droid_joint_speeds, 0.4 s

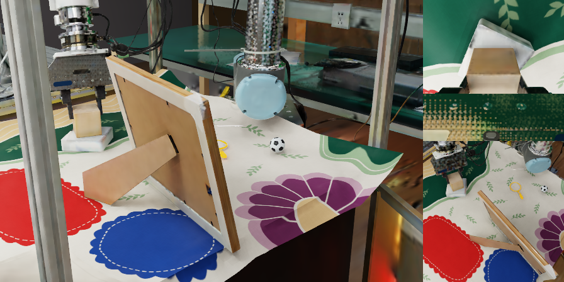R joints -45 -93 114 -105 -73 69, 436 -141 71, 13 28 -95, -91 42 0, 58. Camera 1105 955 477, -66 -67 -35, -71 70 0

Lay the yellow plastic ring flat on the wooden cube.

[0.00, 0.00, 0.00, 0.00, 0.00, 0.00, 0.26]
